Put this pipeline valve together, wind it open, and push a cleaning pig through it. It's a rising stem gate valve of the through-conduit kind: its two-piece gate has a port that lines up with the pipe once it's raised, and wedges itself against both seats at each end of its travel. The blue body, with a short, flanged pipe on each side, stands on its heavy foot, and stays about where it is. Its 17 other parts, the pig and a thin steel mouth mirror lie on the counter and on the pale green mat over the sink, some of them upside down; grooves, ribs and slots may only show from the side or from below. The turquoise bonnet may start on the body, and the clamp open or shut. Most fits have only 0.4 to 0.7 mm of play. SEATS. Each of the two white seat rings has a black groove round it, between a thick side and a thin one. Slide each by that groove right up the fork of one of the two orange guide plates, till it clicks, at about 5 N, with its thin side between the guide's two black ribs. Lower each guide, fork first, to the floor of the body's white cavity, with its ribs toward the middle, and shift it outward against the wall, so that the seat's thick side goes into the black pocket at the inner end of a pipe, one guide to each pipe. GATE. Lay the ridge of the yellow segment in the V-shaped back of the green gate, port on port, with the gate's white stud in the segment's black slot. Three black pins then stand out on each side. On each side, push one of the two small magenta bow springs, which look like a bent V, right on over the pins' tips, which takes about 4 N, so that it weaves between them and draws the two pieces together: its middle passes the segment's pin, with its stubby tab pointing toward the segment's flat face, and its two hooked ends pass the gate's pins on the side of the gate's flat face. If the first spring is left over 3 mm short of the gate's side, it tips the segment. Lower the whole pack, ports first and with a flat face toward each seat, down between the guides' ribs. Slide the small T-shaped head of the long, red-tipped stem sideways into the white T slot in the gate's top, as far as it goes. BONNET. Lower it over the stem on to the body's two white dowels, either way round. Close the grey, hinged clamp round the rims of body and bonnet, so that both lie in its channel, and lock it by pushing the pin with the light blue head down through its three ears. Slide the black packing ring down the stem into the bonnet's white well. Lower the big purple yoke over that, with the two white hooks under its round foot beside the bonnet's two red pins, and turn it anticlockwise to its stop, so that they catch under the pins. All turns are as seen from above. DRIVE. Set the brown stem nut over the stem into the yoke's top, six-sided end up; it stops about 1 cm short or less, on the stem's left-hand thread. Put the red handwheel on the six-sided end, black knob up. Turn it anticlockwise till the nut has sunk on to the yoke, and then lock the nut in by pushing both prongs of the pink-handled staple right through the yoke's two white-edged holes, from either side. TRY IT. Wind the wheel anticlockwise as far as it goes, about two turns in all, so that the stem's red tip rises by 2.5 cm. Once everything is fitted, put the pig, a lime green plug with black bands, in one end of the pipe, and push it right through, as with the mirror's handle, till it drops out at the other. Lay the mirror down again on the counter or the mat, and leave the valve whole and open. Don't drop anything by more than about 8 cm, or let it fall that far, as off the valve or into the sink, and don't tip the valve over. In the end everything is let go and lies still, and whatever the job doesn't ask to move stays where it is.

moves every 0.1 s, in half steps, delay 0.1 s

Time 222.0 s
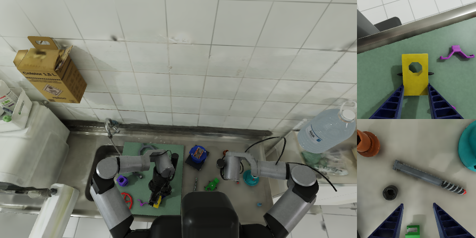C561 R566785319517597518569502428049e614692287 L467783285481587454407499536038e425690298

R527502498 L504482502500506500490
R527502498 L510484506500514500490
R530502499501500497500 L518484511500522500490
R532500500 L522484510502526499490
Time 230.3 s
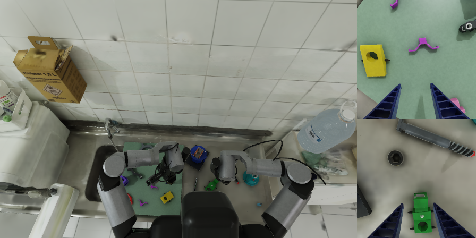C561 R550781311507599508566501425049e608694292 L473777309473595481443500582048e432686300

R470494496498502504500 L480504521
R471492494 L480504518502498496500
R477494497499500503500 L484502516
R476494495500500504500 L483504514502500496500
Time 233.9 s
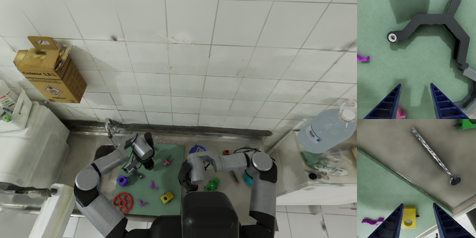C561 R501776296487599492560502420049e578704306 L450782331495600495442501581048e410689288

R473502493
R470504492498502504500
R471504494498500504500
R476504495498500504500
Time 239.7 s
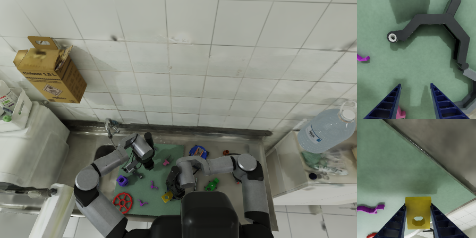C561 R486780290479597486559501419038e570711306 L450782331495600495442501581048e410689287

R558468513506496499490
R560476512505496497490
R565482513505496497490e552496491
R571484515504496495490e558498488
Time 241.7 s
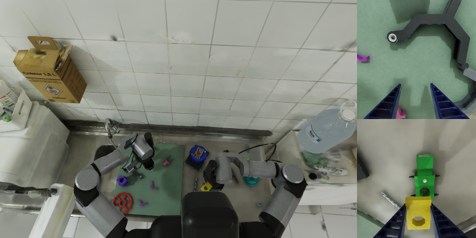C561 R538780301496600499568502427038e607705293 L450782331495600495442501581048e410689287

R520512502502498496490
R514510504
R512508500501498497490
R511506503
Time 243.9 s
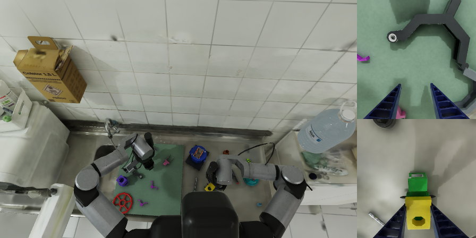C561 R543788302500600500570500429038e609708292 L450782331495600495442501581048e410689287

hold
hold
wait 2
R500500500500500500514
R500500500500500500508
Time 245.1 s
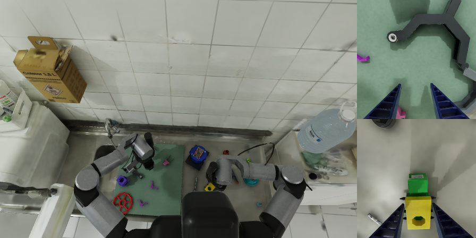C561 R543788302500600500570500429046e609707292 L450782331495600495442501581048e410689287

R501458502
R504450500
R514434485503500501494
R526420469503500501494
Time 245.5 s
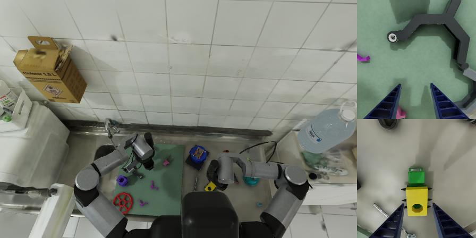C561 R545778300500600499570500429044e610702291 L450782331495600495442501581048e410689287

R526430469496508498500
R521444476491518496500
R514464485487526494500
R509480492483530491500
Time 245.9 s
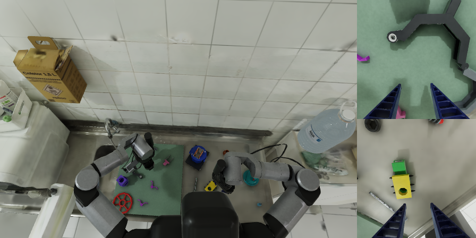C561 R549766295502600493561493421040e613696288 L450782331495600495442501581048e410689287

R507486492482532492500
R508486493483532491500
R509486495482530489500
R506486494482530489500
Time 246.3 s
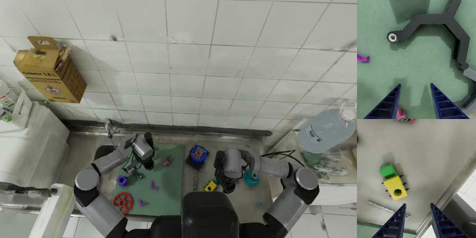C561 R550763293506598479541478411040e611694290 L450782331495600495442501581048e410689287

R506486494484532488500e491478505
R507486496484532488500e492474502
R506488499484532488500
R507490496484532488500
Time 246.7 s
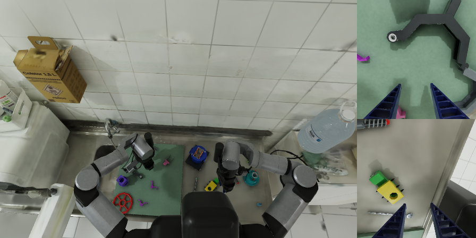C561 R551761291507594466517465408040e610692291 L450782331495600495442501581048e410689287

R505490497484530488500
R505490497484530488500
R505490497484532488500e494482501
R505492497483532487500e494478501
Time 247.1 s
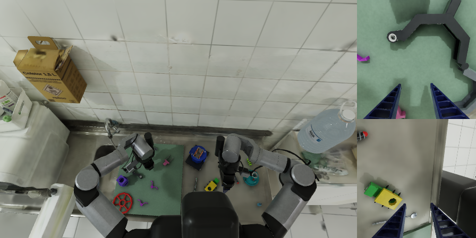C561 R552759290505588453493453412040e608691292 L450782331495600495442501581048e410689287

R507492500485532486500
R504494500485532486500
R504494500485530486500
R504494500483530487500
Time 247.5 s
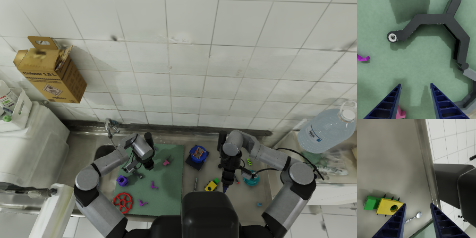C561 R553757290502582443468446422040e607689292 L450782331495600495442501581048e410689287

R504496500483532487500e494488501
R504498500485532486500e494486501
R505498504492518491500
hold
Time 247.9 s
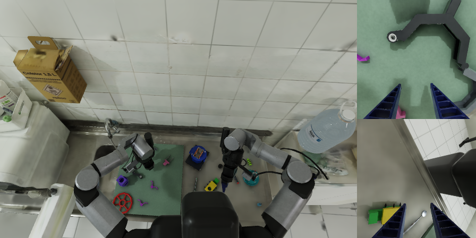C561 R554757290496576435449443436040e607688293 L450782331495600495442501581048e410689287

hold
hold
hold
R500498500494512494500
R500498500486526487500
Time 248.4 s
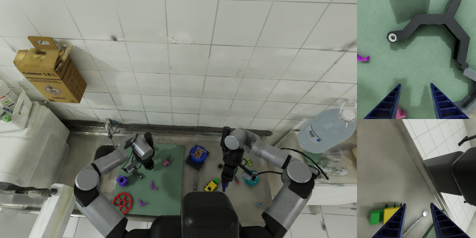C561 R554756290495575434446442438040e607688293 L450782331495600495442501581048e410689287

R504502502484530484500
R505504504484530484500
R502502503485532486500
R500504504487532485500e497492499
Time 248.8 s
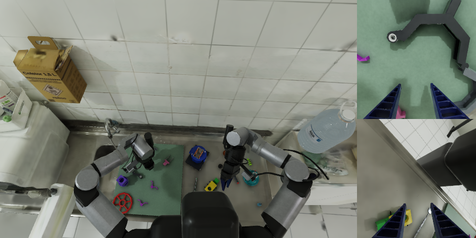C561 R554756291488568428428444459040e606689293 L450782331495600495442501581048e410689287

R502506508486532483500e496490500
R503504510486532483500
R502506508487530485500
R502508508487530485500
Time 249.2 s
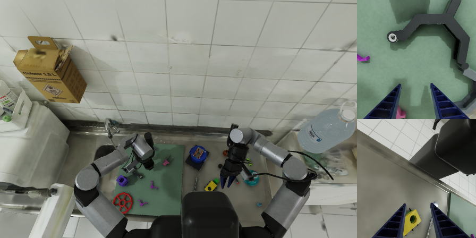C561 R554757292479562425415450483040e606689293 L450782331495600495442501581048e410689287

R502510511484532484500
R502510511484532484500
R501512509486530483500
R502514511487530485500
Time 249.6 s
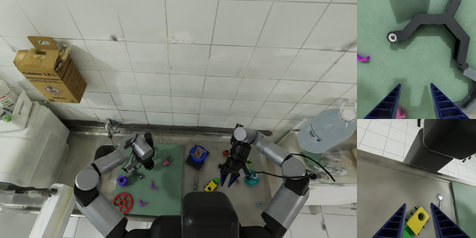C561 R554759294469557424409460508040e607691293 L450782331495600495442501581048e410689287

R502514511485532486500
R503514512485532486500
R501516513487532485500
R501518513486532483500
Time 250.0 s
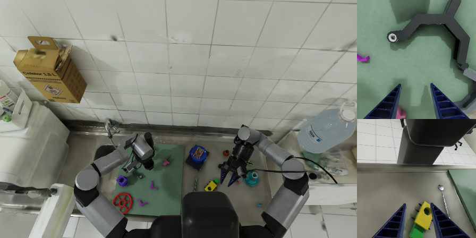C561 R554762296457553427410472532040e608693293 L450782331495600495442501581048e410689287

R501520513486532483500
R502520515487532485500
R502522515486532487500
R500524516485532486500
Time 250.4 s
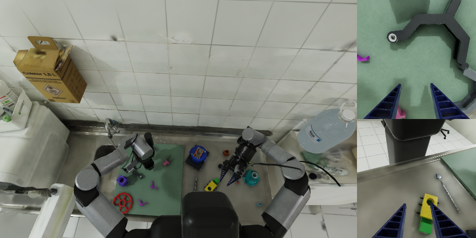C561 R553765299447551432417486555040e609695292 L450782331495600495442501581048e410689287

R501528518487532485500
R500530521488532486500e511522491
R501544525491520492500e496540505
R501550530496506498500
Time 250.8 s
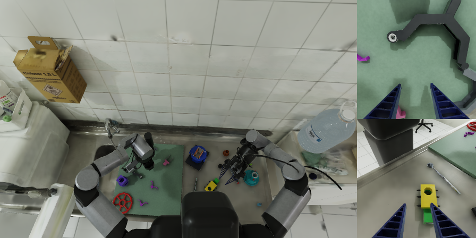C561 R553772304438550439429499571040e609699292 L450782331495600495442501581048e410689287

R497546527
R501538522
R503522512
R502518511
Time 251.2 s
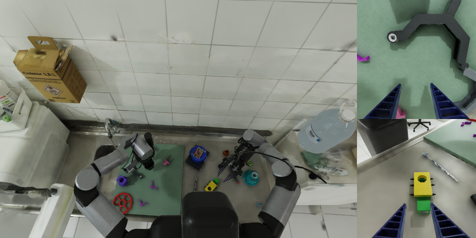C561 R553779308438550439429499571040e604706295 L450782331495600495442501581048e410689287

R502520511
R501520509
R502516508
R501514506
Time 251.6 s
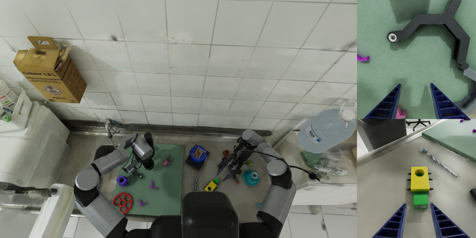C561 R553783310438550439429499571040e601710297 L450782331495600495442501581048e410689287

R500512504
R500512504
R502512503
R503512505
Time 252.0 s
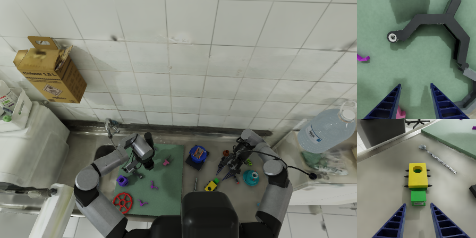C561 R553785311438550439430499571040e599712297 L450782331495600495442501581048e410689287

R502508503
R501504502
hold
hold
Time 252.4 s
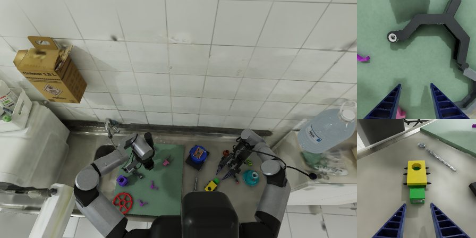C561 R553786312438550439430499571040e598713298 L450782331495600495442501581048e410689287

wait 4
R492508491
R486514483
R486512483
R488510486
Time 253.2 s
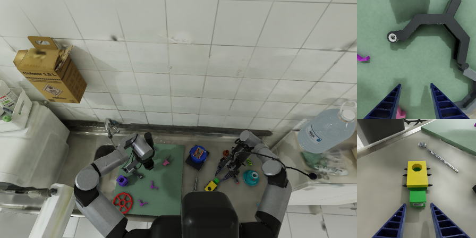C561 R550788309438550439429499571040e599713297 L450782331495600495442501581048e410689287

R491508489
R494506490
R495506491
R497506495
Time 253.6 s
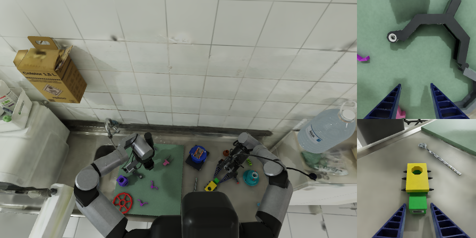C561 R548789307438550439429499571040e600713297 L450782331495600495442501581048e410689287

R497506495
R496506493
R495506491
R498504497
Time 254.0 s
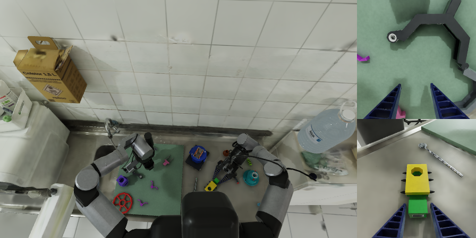C561 R547790306438550439429499571040e601713296 L450782331495600495442501581048e410689287

R501502497
Re509502495
R502502499502502499460
R498500501500502500460
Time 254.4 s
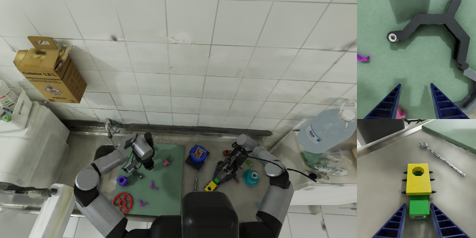C561 R547790306438550440430499571026e601713296 L450782331495600495442501581048e410689287

R500500500500500500475
R500500500500500500475
R500500500500502500475
hold
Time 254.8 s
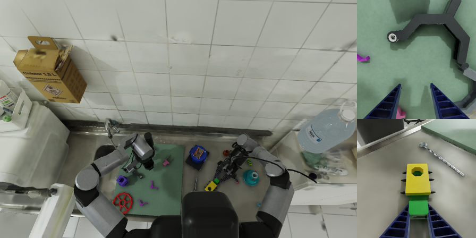C561 R547790306438550440430499571026e602713296 L450782331495600495442501581048e410689287

hold
hold
hold
L504500491500498500475
L509498479498498501475
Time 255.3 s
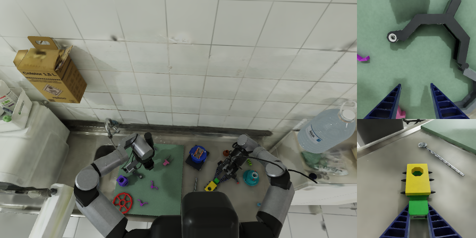C561 R547790306438550440430499572026e602713295 L451782330495600494441502581038e410689287

L512498472497500502486
L513496474495500503500
L511498475
L513496474497500502500
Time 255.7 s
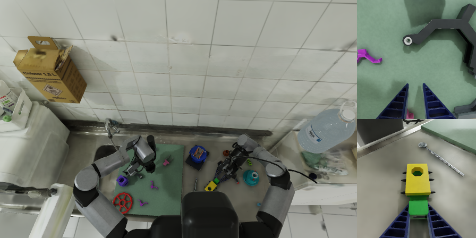C561 R547790306438550440430499572026e602713295 L453781325494599492441503580024e410689287

L510492473
L510490473497498502500
L510490473
L511490475
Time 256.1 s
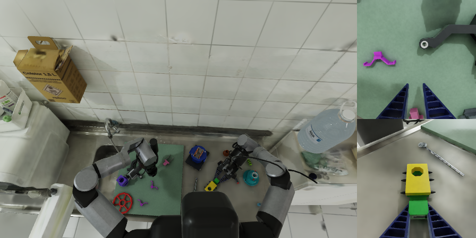C561 R547790306438550440430499572026e602713295 L455780319492599489439504579024e410688287

L510490473499500503500
L509490479
L509492479499500503500
L507492475e496506498
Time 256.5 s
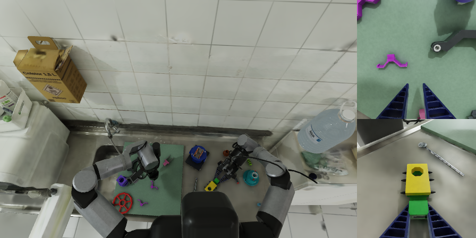C561 R547790306438550440430499572026e602713295 L457778314491599488438504579024e409687286

L505494476499498503500e494506497
L503496477
L504496479
L503496482501500502500
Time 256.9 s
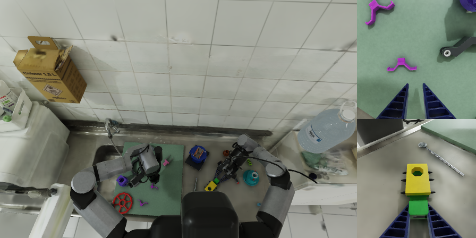C561 R547790306438550440430499572026e602713295 L457777309490599487437503578024e409687286

L505494485
L504494486499500503500
L502496487
L503500489
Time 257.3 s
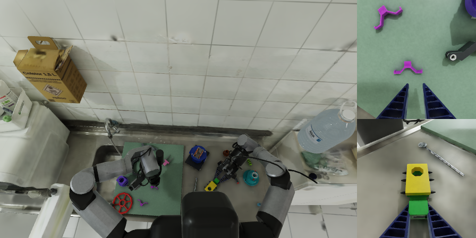C561 R547790306438550440430499572026e602713295 L458777306488598487437503577024e408686285

L501504490501500502500
L499504494
L499504491501498502500
L498504492
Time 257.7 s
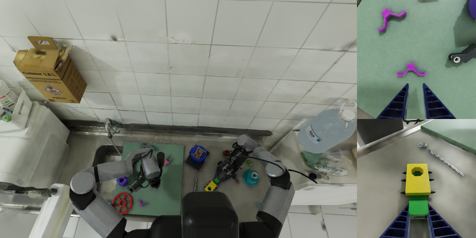C561 R547790306438550440430499572026e602713295 L458777305487598488436501577024e408686285

L498506492
L499506494
L499504494
L499504494501498502500
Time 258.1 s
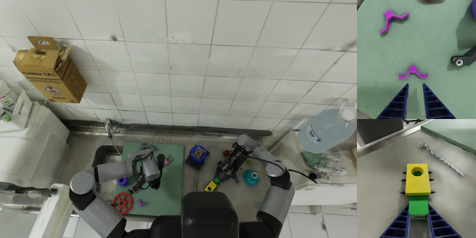C561 R547790306438550440430499572026e602713295 L458778303487598488436501577024e408687285

L498504492
L499506491
L499506494
L499504494501498502500
